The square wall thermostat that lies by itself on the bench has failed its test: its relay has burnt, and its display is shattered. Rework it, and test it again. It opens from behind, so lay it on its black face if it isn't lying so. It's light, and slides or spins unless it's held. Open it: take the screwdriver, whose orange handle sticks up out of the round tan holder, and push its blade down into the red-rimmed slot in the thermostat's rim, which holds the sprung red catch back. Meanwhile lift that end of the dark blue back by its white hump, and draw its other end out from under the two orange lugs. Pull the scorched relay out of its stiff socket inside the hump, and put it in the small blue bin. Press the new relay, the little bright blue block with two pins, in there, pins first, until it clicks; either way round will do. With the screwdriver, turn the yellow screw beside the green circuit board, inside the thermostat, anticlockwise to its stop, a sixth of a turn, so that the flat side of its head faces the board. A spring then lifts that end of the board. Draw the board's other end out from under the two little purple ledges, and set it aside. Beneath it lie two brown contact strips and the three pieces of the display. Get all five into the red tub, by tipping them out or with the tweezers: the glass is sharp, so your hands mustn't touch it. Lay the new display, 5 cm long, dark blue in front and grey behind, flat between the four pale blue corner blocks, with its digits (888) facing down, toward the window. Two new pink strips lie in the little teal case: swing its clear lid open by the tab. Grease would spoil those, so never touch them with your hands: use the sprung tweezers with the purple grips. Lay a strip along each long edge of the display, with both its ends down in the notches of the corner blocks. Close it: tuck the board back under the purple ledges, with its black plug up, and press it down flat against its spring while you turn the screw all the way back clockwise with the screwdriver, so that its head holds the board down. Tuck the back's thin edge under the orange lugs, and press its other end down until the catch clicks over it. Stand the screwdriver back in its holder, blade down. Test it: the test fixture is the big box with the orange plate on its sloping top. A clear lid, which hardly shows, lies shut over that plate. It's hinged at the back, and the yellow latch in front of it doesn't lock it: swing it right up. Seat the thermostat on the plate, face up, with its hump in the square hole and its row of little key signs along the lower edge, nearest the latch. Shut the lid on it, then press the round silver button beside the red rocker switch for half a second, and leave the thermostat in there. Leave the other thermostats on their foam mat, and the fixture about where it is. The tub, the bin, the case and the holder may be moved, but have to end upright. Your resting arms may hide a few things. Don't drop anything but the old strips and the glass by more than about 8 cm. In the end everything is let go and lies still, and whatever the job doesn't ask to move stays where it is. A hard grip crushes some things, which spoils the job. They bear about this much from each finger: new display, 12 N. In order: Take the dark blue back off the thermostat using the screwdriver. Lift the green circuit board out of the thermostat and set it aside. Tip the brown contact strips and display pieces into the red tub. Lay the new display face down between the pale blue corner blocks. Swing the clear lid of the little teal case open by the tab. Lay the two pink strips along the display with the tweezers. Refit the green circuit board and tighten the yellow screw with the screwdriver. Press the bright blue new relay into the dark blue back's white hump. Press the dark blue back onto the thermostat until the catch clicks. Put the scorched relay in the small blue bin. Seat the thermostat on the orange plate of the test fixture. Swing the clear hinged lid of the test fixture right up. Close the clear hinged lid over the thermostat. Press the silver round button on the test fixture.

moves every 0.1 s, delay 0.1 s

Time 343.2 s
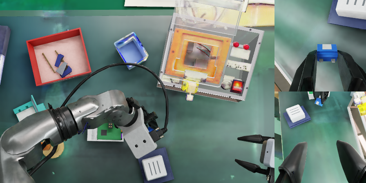C581 R555684247419556519523501597041e578635200 L513704258552582476422534448026e450656250

L516491498476472487490
L516493500476472488490
L515499506476473489490e504520485
L514503509475473490490e509520485
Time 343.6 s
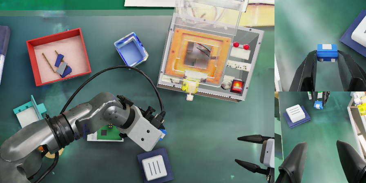C581 R555684247419556519523501597041e578635200 L518703256569567474448522418026e449661246

L510513516478476493490
L507521518481479495490
L504523513488487497490
L500521507494493498490
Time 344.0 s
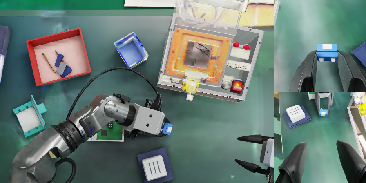C581 R555684247419556519523501597041e578635200 L522708260580556478472502404026e454667242

L498512502
L499506500
hold
hold
